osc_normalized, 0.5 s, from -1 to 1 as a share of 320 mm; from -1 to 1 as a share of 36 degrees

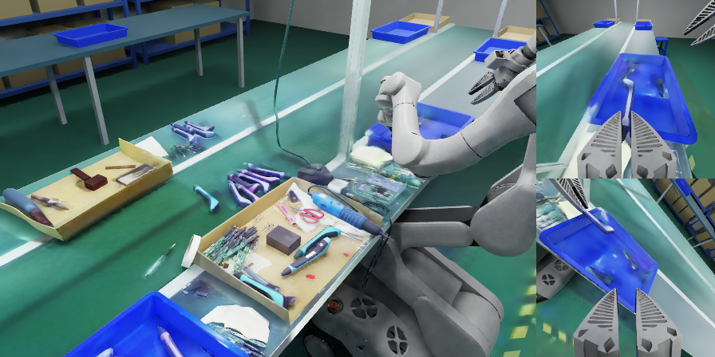R 286 -522 195, 56 -14 -82, 49 -74 46, 40. L 465 -249 107, 13 -72 -68, -99 -17 -1, 18. Camera -33 1182 792, 52 -67 -53, -79 -61 0

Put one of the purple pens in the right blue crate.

[0.000, 0.000, 0.000, 0.000, 0.000, 0.000, 0.31, -0.021, -0.185, -0.005, -0.004, 0.002, 0.079, 1.00]
